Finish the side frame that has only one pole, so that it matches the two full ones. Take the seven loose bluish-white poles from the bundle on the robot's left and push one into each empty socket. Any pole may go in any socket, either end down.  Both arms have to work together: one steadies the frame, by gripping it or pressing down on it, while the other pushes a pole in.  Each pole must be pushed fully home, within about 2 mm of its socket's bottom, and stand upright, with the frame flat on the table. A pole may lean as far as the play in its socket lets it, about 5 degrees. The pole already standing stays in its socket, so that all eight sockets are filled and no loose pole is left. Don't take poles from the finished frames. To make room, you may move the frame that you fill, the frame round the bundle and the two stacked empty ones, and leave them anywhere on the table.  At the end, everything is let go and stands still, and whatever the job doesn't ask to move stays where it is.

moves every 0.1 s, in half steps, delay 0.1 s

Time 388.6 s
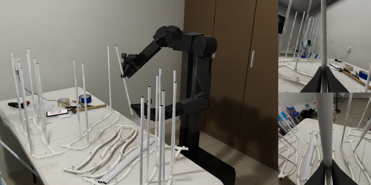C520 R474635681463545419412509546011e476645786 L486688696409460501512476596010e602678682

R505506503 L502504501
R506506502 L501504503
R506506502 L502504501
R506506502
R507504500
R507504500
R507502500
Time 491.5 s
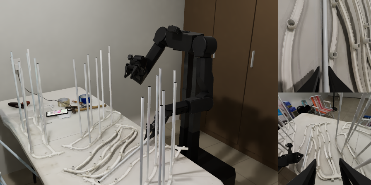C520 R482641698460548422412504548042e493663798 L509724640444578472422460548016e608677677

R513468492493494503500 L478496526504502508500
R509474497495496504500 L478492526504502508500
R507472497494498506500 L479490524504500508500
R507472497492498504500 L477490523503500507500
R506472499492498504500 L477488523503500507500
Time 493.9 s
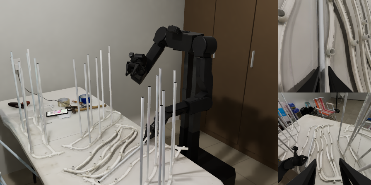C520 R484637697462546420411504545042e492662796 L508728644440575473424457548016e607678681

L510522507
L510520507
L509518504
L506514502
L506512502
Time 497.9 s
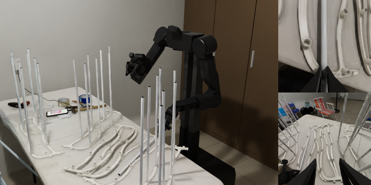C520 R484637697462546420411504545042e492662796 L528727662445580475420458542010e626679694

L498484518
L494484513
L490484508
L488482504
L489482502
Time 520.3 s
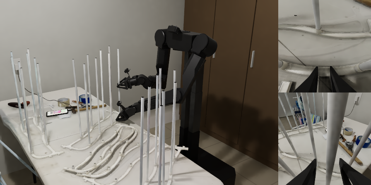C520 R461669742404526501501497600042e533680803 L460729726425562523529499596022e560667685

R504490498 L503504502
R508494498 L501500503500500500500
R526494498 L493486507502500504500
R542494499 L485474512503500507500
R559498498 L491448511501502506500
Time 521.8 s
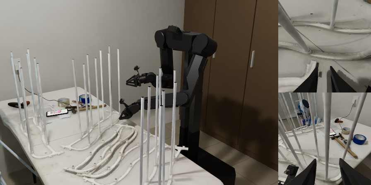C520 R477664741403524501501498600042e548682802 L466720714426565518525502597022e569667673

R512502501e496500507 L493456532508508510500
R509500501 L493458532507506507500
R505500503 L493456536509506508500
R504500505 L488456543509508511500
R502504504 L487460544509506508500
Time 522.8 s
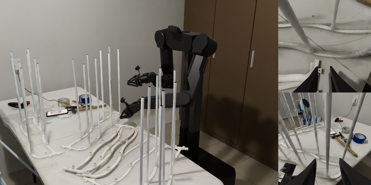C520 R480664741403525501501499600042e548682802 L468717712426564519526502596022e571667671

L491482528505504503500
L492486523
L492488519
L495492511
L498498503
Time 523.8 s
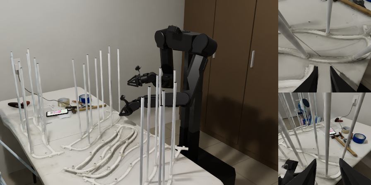C520 R480664741403525501500498600042e548682802 L466715716425562522528500596022e570667672

hold
hold
hold
hold
hold
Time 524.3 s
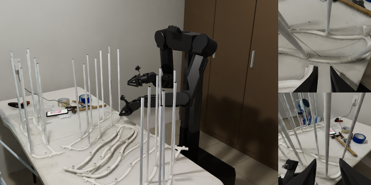C520 R480664741403525501500498600042e548682802 L466715716425562522528500596022e570667672

hold
hold
hold
hold
hold
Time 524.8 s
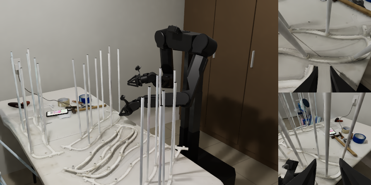C520 R480664741403525501501498600042e548682802 L466715716425562522528500596022e570667672

done
